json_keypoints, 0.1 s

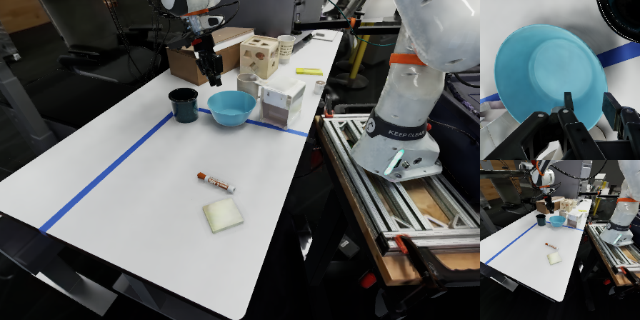R 455 -356 117, -26 26 -93, 58 -73 -37, 37. Camera 404 509 535, -3 -73 -68, -100 4 1
{"arm": {"points": [486.3, -387.1, 229.0, 438.5, -335.3, 127.8, 471.7, -376.6, 107.0]}}

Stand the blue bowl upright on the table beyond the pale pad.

{"arm": {"points": [499.8, -411.2, 215.4, 449.4, -360.5, 114.9, 484.1, -400.4, 93.6]}}
